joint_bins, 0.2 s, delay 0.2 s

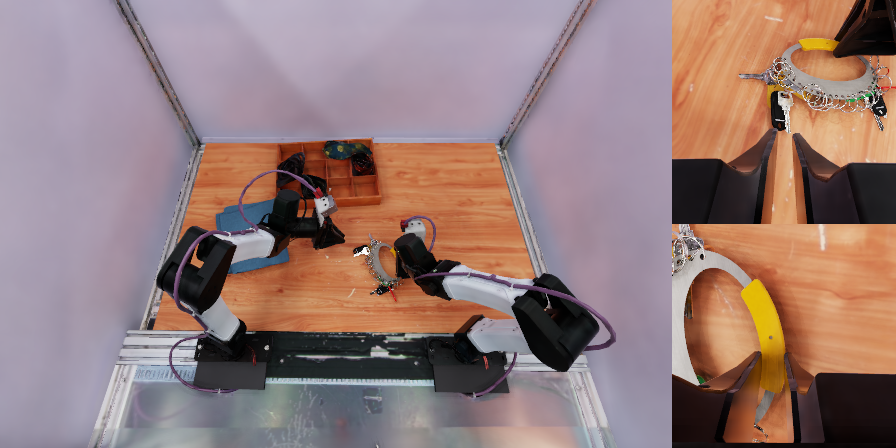R joints 40 73 25 -1 21 25, 243 -155 28, 69 13 -71, 14 -99 -5, 18. L joints -26 95 41 24 49 10, 290 23 99, 18 -93 -33, -94 -26 22, 13. Camera -167 19 944, 51 2 -86, 1 -100 -1

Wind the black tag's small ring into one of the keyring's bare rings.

128 128 128 129 129 127 0 128 128 128 128 128 128 39
